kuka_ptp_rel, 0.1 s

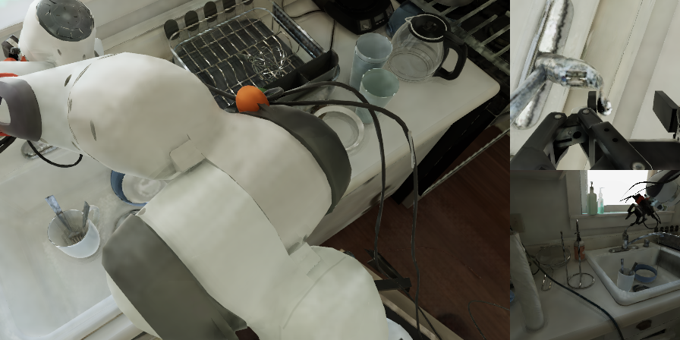R joints -19 20 13 -105 28 164 49, 778 -88 216, 66 11 -74, 73 13 67, 55. Camera 106 34 816, 28 -36 -89, -78 -63 0

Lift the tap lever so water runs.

PTP_REL {A1 -0.28, A2 -0.20, A3 0.32, A4 -0.54, A5 0.41, A6 0.32, A7 -0.44}
GRIP(55.4)
